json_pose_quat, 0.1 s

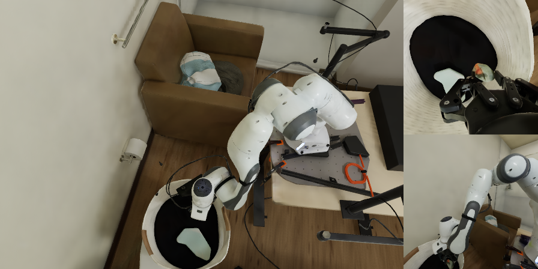R 456 368 -80, 0 0 -100, -79 -61 0, 53. Camera 439 621 1191, 4 -45 -89, -100 -9 0
{"arm": {"position": [0.456, 0.368, -0.080], "rotation": [0.001, -0.897, 0.442, 0.001], "gripper": 0.053}}

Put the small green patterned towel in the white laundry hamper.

{"arm": {"position": [0.460, 0.367, -0.087], "rotation": [0.002, -0.898, 0.441, 0.000], "gripper": 0.014}}
